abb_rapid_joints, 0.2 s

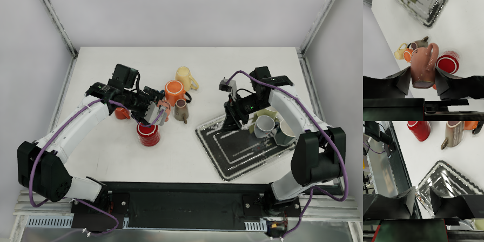R joints 11 89 70 -62 -51 -41, 245 -136 155, -5 78 -62, 82 -32 -47, 43. L joints -24 79 68 -44 31 90, 301 111 182, 20 -65 -74, -76 38 -53, 64. Camera -182 -6 940, 49 3 -87, 2 -100 -2
T_ROB_R: MoveAbsJ [11.3,88.6,70.1,-62.3,-50.9,-41.3], vmax, fine, tool0;
T_ROB_R: g_MoveTo 43.4;
T_ROB_L: MoveAbsJ [-23.8,79.2,68.1,-44.5,31.1,89.9], vmax, fine, tool0;
T_ROB_L: g_MoveTo 63.6;

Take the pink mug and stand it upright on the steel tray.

T_ROB_R: MoveAbsJ [14.4,85.4,65.2,-44.3,-64.2,-19.7], vmax, fine, tool0;
T_ROB_R: g_MoveTo 42.8;
T_ROB_L: MoveAbsJ [-22.4,71.6,55.5,-23.1,41.5,88.5], vmax, fine, tool0;
T_ROB_L: g_MoveTo 22.0;
